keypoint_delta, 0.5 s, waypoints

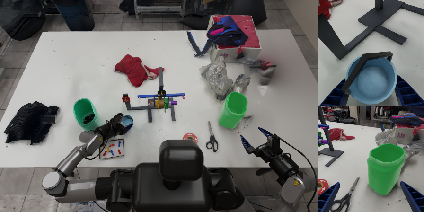R 457 912 374, -36 28 89, 93 -2 38, 102. L -211 1107 536, 56 55 62, 73 3 -69, 64. Camera 1157, -1 86 51, 100 1 0

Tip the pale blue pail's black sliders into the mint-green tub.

L497514498490501509510504488
